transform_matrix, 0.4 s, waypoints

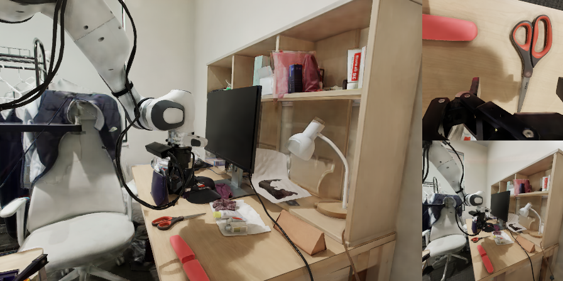R 534 156 126, -3 -1 -100, -4 100 -1, 88. Camera 234 -496 419, 54 83 -15, 84 -54 2
matrix: -0.999 -0.045 -0.028 0.534 -0.045 0.999 -0.008 0.156 0.028 -0.007 -1.000 0.126; gripper: 0.088

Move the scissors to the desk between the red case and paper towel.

matrix: -1.000 0.023 -0.001 0.545 0.023 1.000 0.002 0.195 0.001 0.002 -1.000 0.054
